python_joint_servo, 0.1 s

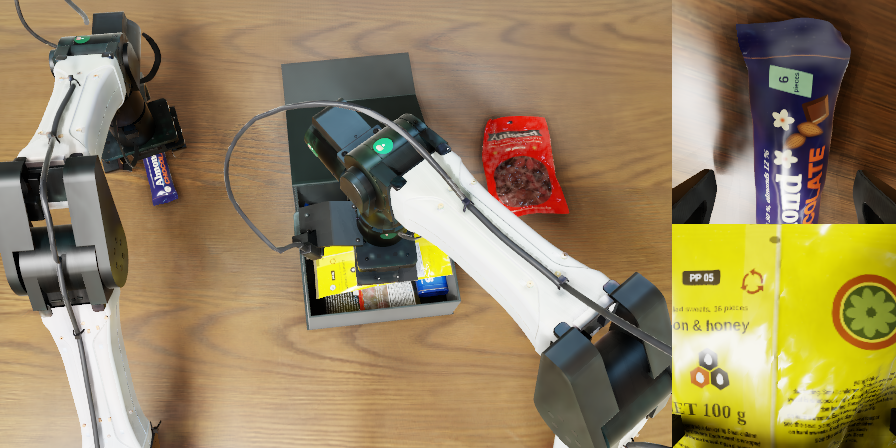R joints 38 110 92 -73 0 -57, 283 -29 122, -1 -1 -100, 100 9 -1, 77. L joints 4 136 110 -65 0 -14, 453 291 17, -1 0 -100, 34 -94 0, 66. Camera 32 27 901, 34 0 -94, 0 -100 0
right.servo_j([0.671, 1.917, 1.610, -1.282, -0.002, -0.994])
right.gripper.move(0.077)
left.servo_j([0.077, 2.370, 1.911, -1.129, 0.008, -0.248])
left.gripper.move(0.066)

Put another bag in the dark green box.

right.servo_j([0.671, 1.922, 1.581, -1.258, -0.001, -0.991])
right.gripper.move(0.076)
left.gripper.move(0.065)
